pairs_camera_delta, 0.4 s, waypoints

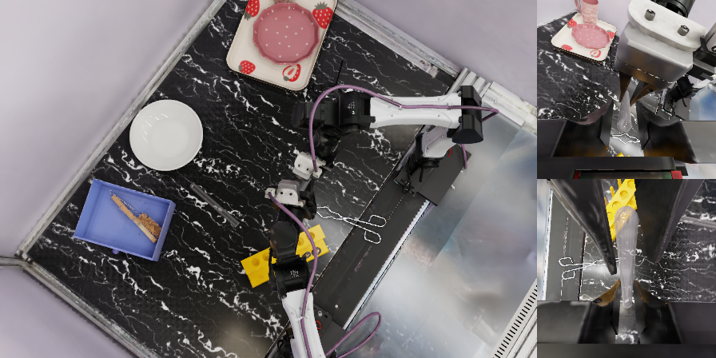R 107 -13 1303, -31 78 55, -88 -45 14, 17. L 81 7 1246, 23 -91 35, 94 11 -33, 34. Camera 1494, 0 -19 -98

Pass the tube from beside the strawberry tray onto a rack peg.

R: position x=+0 y=+0 z=+0 rotation rx=+0.2 ry=+0.0 rz=+0.1 grip=-15 | L: position x=+2 y=+6 z=+9 rotation rx=-2.5 ry=+1.1 rz=+0.4 grip=-27
